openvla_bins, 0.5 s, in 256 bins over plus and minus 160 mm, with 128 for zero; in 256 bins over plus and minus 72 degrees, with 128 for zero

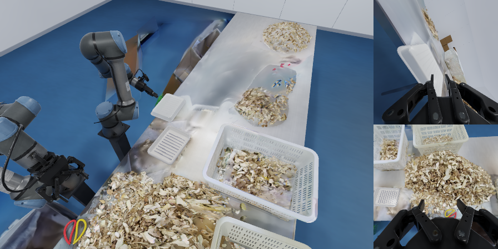R -388 232 697, 42 72 55, -45 69 -56, 87. L -235 -222 1508, 84 53 -10, 0 -18 -98, 33. Camera 1102, 0 -64 -77

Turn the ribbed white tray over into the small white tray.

128 128 128 128 128 128 254 110 153 171 69 163 102 93
